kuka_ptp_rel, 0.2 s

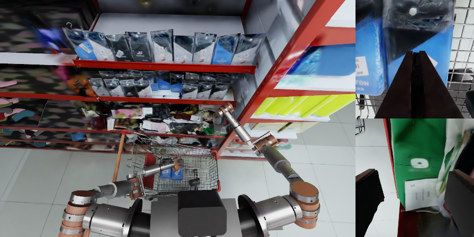R joints -45 75 61 -70 23 105 -54, 546 -264 394, 8 -15 -99, 99 -8 9, 50. L joints -106 -106 150 -48 -8 65 -69, 326 60 123, 0 -5 -100, -3 -100 5, 0. Camera 25 55 1538, 48 -2 -88, -4 -100 0

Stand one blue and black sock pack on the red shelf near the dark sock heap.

R: GRIP(50.1)
L: PTP_REL {A1 0.83, A2 1.03, A3 -0.98, A4 -0.11, A5 -1.49, A6 -3.28, A7 2.01}
